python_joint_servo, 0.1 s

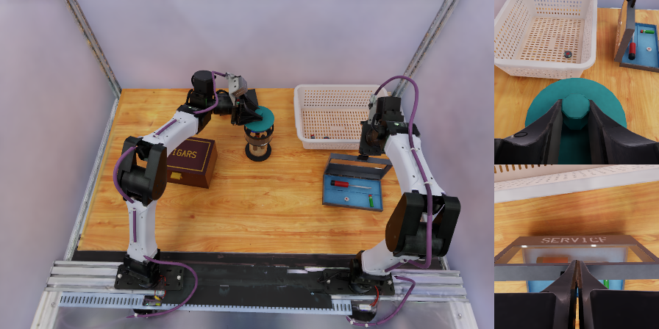R joints -5 89 74 -42 1 1, 370 -343 155, 53 -7 -85, -13 -99 0, 0. L joints -19 121 94 9 65 17, 463 -11 216, 9 -99 -13, -100 -9 0, 24. Camera -167 0 976, 50 3 -86, 2 -100 -2
right.servo_j([-0.091, 1.556, 1.283, -0.727, 0.021, 0.024])
right.gripper.move(0.000)
left.servo_j([-0.329, 2.112, 1.647, 0.153, 1.132, 0.294])
left.gripper.move(0.024)

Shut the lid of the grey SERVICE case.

right.servo_j([-0.078, 1.425, 1.146, -0.731, 0.029, 0.034])
left.servo_j([-0.330, 2.125, 1.655, 0.115, 1.128, 0.319])
left.gripper.move(0.000)
